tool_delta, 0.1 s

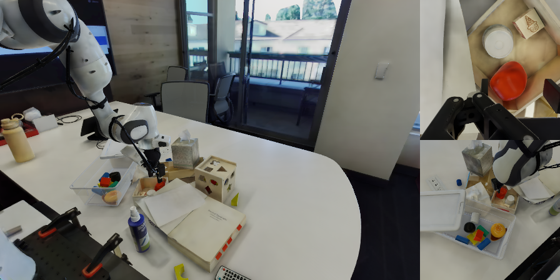R -253 574 771, 1 100 -1, -74 1 67, 67. Camera 666, -1 45 89, 100 1 0

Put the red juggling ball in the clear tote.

R499501502500500500501
